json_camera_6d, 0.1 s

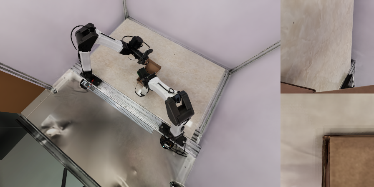R 85 -76 834, 21 -5 98, -80 -59 14, 8. L 76 -224 801, 79 57 24, 33 -5 -94, 0. Camera 819, 0 -30 -96
{"right": {"position": [0.085, -0.076, 0.834], "rotation": [-0.565, 0.808, 0.166, -0.797, -0.586, 0.144], "gripper": 0.008}, "left": {"position": [0.076, -0.224, 0.801], "rotation": [0.524, -0.820, 0.231, 0.330, -0.054, -0.942], "gripper": 0.000}}

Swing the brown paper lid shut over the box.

{"right": {"position": [0.087, -0.074, 0.835], "rotation": [-0.563, 0.809, 0.170, -0.798, -0.585, 0.144], "gripper": 0.003}, "left": {"position": [0.076, -0.225, 0.805], "rotation": [0.517, -0.824, 0.233, 0.339, -0.053, -0.939], "gripper": 0.000}}
